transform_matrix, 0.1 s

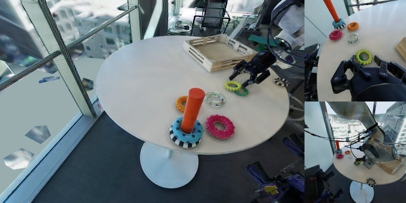R 565 -52 26, 8 78 -63, 94 -26 -20, 77. Camera 291 530 438, 61 -34 -71, -49 -87 0
matrix: 0.322 0.943 0.081 0.565 0.574 -0.263 0.776 -0.052 0.753 -0.203 -0.626 0.026; gripper: 0.077

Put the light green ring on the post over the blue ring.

matrix: 0.308 0.943 0.125 0.566 0.574 -0.289 0.766 -0.045 0.759 -0.164 -0.630 0.023; gripper: 0.078
